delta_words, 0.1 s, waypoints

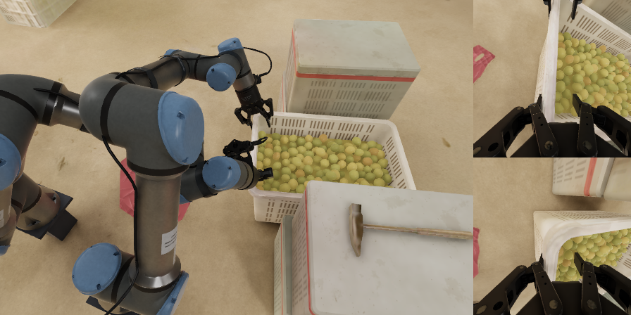R 92 791 694, 37 88 -30, 92 -39 0, 57. L 70 786 472, 35 82 46, 92 -39 0, 57. Camera 1073, 0 82 57, 100 0 0

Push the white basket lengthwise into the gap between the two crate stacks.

R right 7 up 4 near 2 tipright 1 close 1 L right 5 up 6 near 1 tipright 1 close 1
